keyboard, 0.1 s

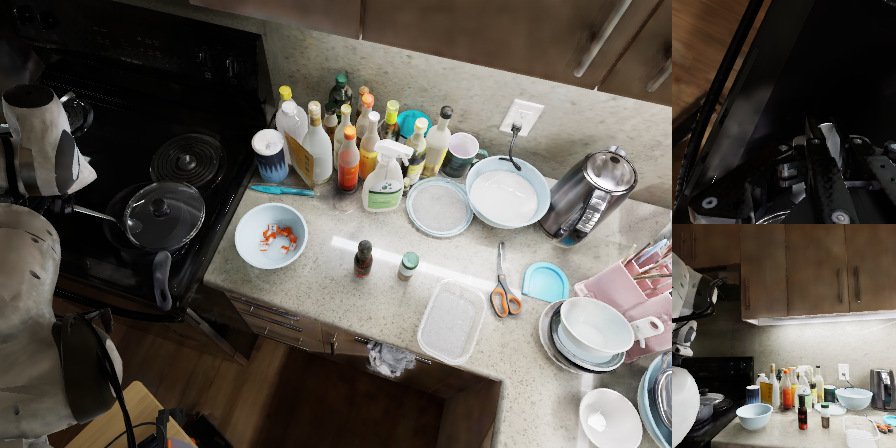R -602 845 471, -32 94 -7, -15 3 99, 11. Camera 1011, 0 89 45, 100 0 0

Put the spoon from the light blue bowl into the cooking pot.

> d2 f5 l1 x11
